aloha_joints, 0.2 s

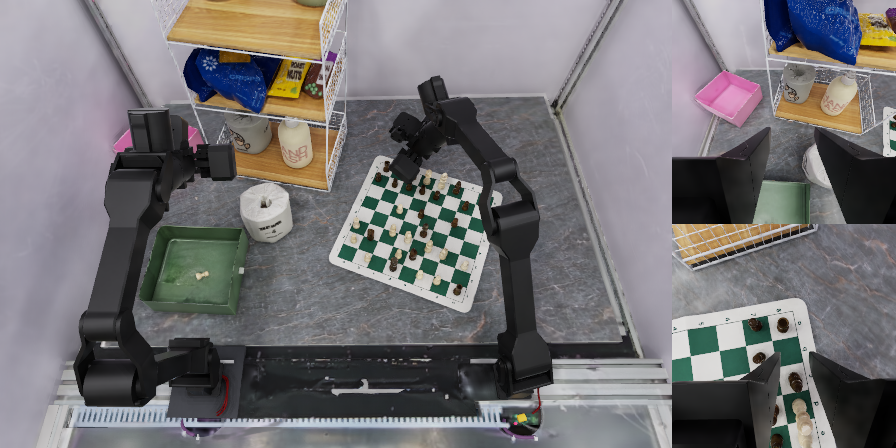R joints 15 136 120 -54 -16 -41, 512 -123 68, 25 35 -90, 85 -53 2, 26. L joints 0 70 74 -44 -1 -1, 353 307 286, 76 2 -64, 3 -100 0, 39. Camera -172 13 946, 49 3 -87, 1 -100 -3
[-0.007, 1.227, 1.296, -0.772, -0.024, -0.020, 0.46, 0.255, 2.376, 2.102, -0.949, -0.281, -0.707, 0.31]

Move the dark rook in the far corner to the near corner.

[-0.007, 1.227, 1.296, -0.772, -0.024, -0.020, 0.47, 0.315, 2.420, 2.113, -0.825, -0.292, -0.554, 0.31]
